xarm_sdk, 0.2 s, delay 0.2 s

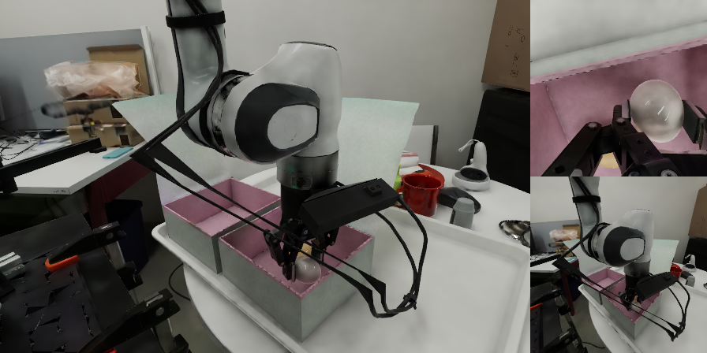R 431 -116 54, -2 2 -100, -98 21 3, 46. Camera 142 -382 390, 59 71 -39, 75 -66 -6
arm.set_servo_cartesian([431.3, -116.5, 54.0, 178.4, 0.8, -102.0])
arm.set_gripper_position(469)

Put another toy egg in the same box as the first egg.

arm.set_servo_cartesian([442.6, -122.1, 31.5, 179.7, 0.1, -102.7])
arm.set_gripper_position(63)
